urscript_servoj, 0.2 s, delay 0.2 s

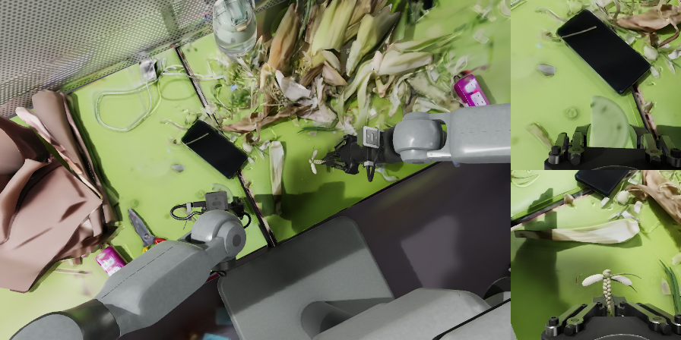R joints 48 29 -113 117 77 -24 -4, 406 -140 47, 24 43 -87, 88 -48 0, 9. L joints -46 -47 106 -120 -133 13 -45, 423 126 72, 38 -13 -91, -31 -95 0, 50. Camera 235 129 1230, 19 -9 -98, -43 -90 0
servoj([0.8303, 0.5057, -1.9727, 2.0404, 1.3403, -0.4265, -0.0750]) # right
rq_move(230) # right
servoj([-0.8077, -0.8233, 1.8462, -2.0899, -2.3244, 0.2237, -0.7902]) # left
rq_move(114) # left

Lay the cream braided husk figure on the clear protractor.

servoj([0.9487, 0.2159, -2.0499, 2.2487, 1.6290, -0.4977, 0.3695]) # right
rq_move(245) # right
servoj([-0.7495, -0.9757, 1.7697, -2.0901, -2.4192, 0.1265, -0.8769]) # left
rq_move(128) # left
